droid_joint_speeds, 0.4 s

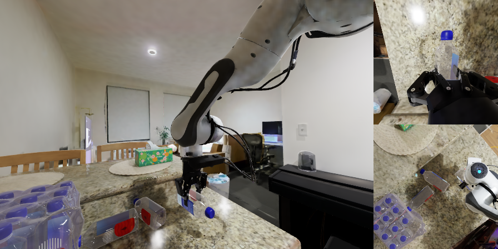R joints -6 -3 1 -140 2 136 4, 466 -39 81, -4 0 -100, 17 98 -1, 53. Camera 113 328 363, 72 -70 2, -70 -72 -2

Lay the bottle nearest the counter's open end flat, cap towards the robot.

[0.01, -0.06, -0.06, -0.21, 0.00, 0.15, -0.36, 0.59]
